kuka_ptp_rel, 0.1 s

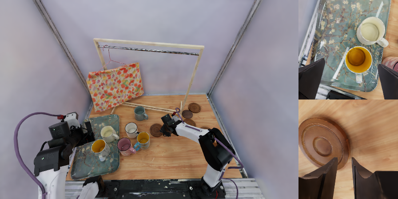R joints 32 105 62 -20 9 63, 345 -88 36, 47 10 -88, -47 -81 -34, 25. L joints 14 50 69 -60 -2 -1, 213 364 281, 72 21 -66, 27 -96 0, 90. Camera -55 1 873, 66 1 -75, -1 -100 -3

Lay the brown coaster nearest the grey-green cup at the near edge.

R: PTP_REL {A1 -0.01, A2 0.17, A3 -0.21, A4 0.36, A5 0.00, A6 -0.01}
R: GRIP(25.2)
